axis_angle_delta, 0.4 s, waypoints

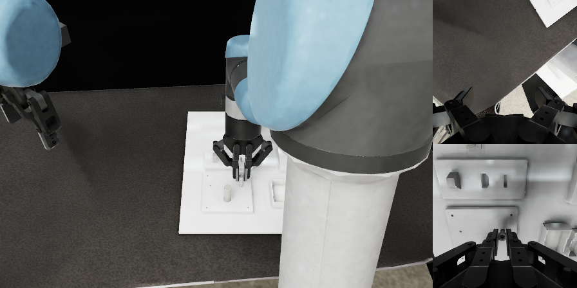R 436 -89 50, -22 1 -98, -8 -100 0, 12. L 326 254 311, 1 2 -100, -66 -75 -2, 85. Camera -117 6 717, 69 -5 -72, -7 -100 0

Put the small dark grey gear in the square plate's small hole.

right position: -0.7 0.0 -0.1; rotation: -0.04 -1.00 0.00 10.0; gripper: 0.0
left position: 0.0 0.0 0.0
